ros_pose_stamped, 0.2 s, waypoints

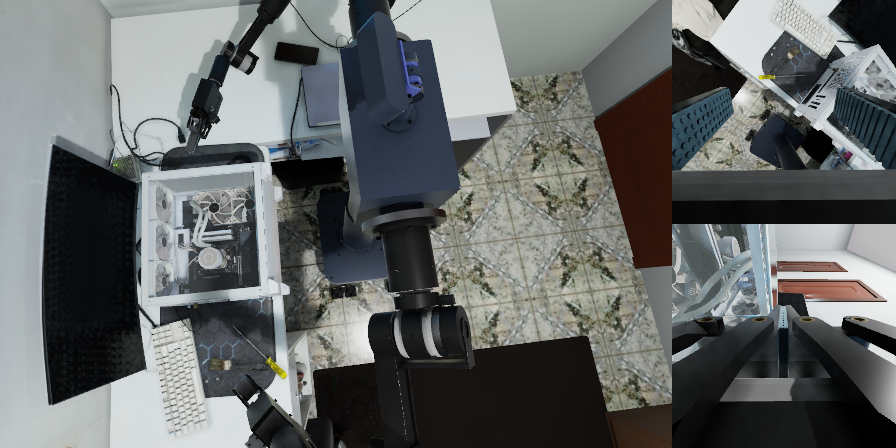R 526 -170 278, 36 93 1, -1 -1 100, 0. L 303 492 541, 30 -2 -95, 60 -77 21, 84. Camera 152 318 1271, -2 -21 -98, -99 12 0
right_pose: {position: {x: 0.5265, y: -0.1700, z: 0.2779}, orientation: {x: 0.126, y: 0.691, z: 0.699, w: 0.131}}
right_gripper: {position: 0.0000}
left_pose: {position: {x: 0.3035, y: 0.4918, z: 0.5405}, orientation: {x: 0.930, y: 0.334, z: 0.140, w: 0.060}}
left_gripper: {position: 0.0844}

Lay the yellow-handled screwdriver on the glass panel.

right_pose: {position: {x: 0.5318, y: -0.2151, z: 0.2797}, orientation: {x: 0.123, y: 0.678, z: 0.713, w: 0.134}}
left_pose: {position: {x: 0.3035, y: 0.4918, z: 0.5405}, orientation: {x: 0.930, y: 0.334, z: 0.141, w: 0.061}}
